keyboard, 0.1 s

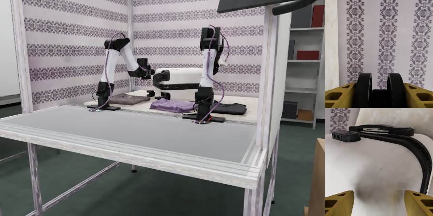R 308 110 1760, -16 73 66, 14 68 -72, 50. L -107 130 1963, 13 4 99, -2 -100 5, 43. Camera 312, 0 20 98, 100 0 0

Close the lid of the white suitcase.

R> w2 x1 L> a1 s3 x43
